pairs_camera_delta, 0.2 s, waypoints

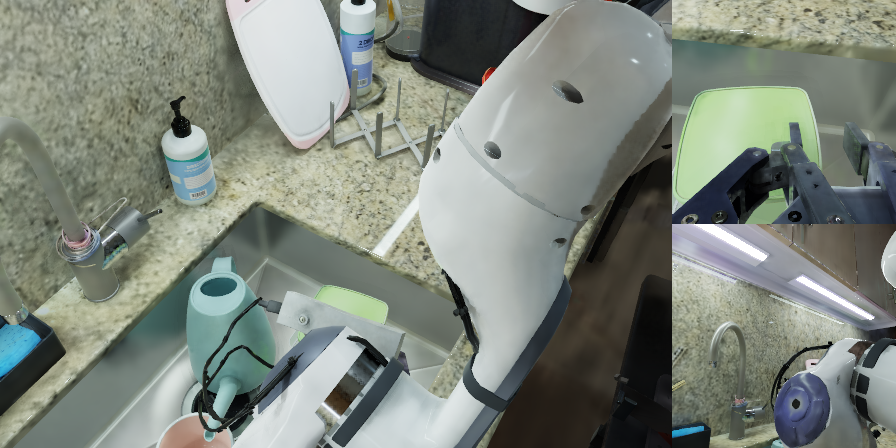R 52 152 821, 36 -23 90, 91 30 -29, 36. Camera 871, 0 -67 -74

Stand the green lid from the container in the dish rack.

position x=-3 y=+7 z=+6 rotation rx=-0.4 ry=-0.6 rz=+0.6 grip=-1
